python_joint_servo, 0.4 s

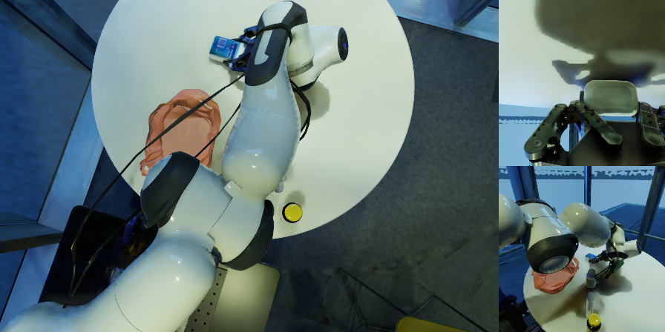R joints -29 74 24 -59 28 110 -120, 729 -1 17, 1 79 -62, -100 1 0, 62. Camera 315 -186 921, 14 4 -99, 30 -95 0
arm.servo_j([-0.498, 1.284, 0.422, -1.034, 0.492, 1.925, -2.096])
arm.gripper.move(0.062)

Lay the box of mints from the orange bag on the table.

arm.servo_j([-0.498, 1.285, 0.418, -1.037, 0.488, 1.928, -2.097])
arm.gripper.move(0.088)
